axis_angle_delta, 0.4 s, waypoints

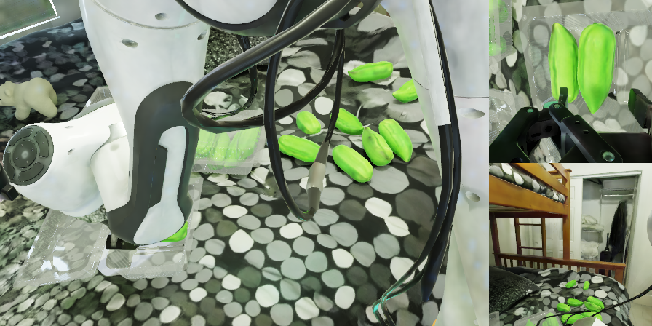R 259 493 117, 49 0 -87, -87 -3 -49, 64. Camera -250 176 724, 72 16 -67, 13 -99 -10

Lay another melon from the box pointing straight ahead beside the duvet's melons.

position: 3.0 1.5 -7.4; rotation: 0.41 -0.90 0.11 2.8; gripper: 6.3
